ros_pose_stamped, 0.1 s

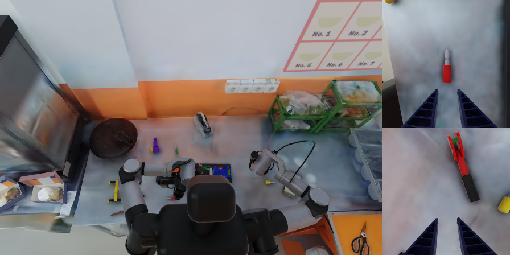R 373 -383 86, 34 -26 -91, -83 -54 -15, 29. L 230 113 59, -14 31 -94, 98 -12 -18, 29. Camera -100 49 1320, 53 -3 -85, -5 -100 1
right_pose: {position: {x: 0.3735, y: -0.3832, z: 0.0858}, orientation: {x: 0.852, y: -0.476, z: 0.215, w: 0.033}}
right_gripper: {position: 0.0290}
left_pose: {position: {x: 0.2303, y: 0.1129, z: 0.0587}, orientation: {x: -0.747, y: -0.643, z: -0.050, w: 0.163}}
left_gripper: {position: 0.0289}

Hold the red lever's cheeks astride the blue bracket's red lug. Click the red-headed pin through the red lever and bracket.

right_pose: {position: {x: 0.3745, y: -0.4228, z: 0.0673}, orientation: {x: 0.864, y: -0.389, z: 0.307, w: 0.092}}
right_gripper: {position: 0.0288}
left_pose: {position: {x: 0.2302, y: 0.1138, z: 0.0591}, orientation: {x: -0.746, y: -0.643, z: -0.050, w: 0.164}}
left_gripper: {position: 0.0286}
